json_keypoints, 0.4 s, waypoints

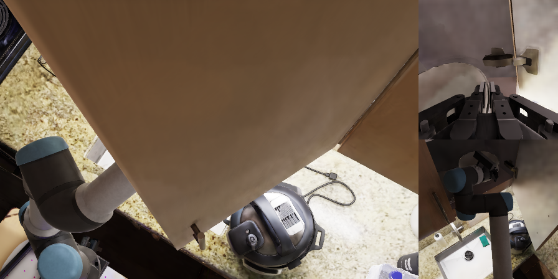R 585 -352 897, 32 -85 -42, -94 -23 -25, 6. Camera 131 -411 1825, 26 15 -95, 51 -86 0
{"arm": {"points": [546.7, -250.2, 947.5, 597.5, -348.8, 899.8, 572.9, -354.9, 893.4]}}

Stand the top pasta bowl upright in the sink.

{"arm": {"points": [536.6, -252.5, 959.4, 591.1, -350.2, 914.7, 573.0, -354.7, 907.0]}}
